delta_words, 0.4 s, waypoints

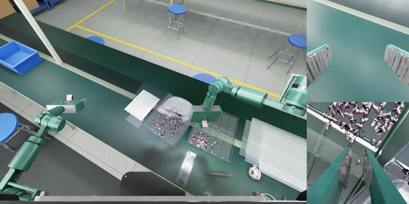R 280 811 362, 0 98 -20, -100 0 -2, 17. L -457 738 501, 2 65 76, 100 -2 -1, 80. Base. Camera 842, 0 83 56, 100 0 0

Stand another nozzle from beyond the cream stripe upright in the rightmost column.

R left 2 down 16 away 5 tipaway 0 close 2 L right 0 B500500500
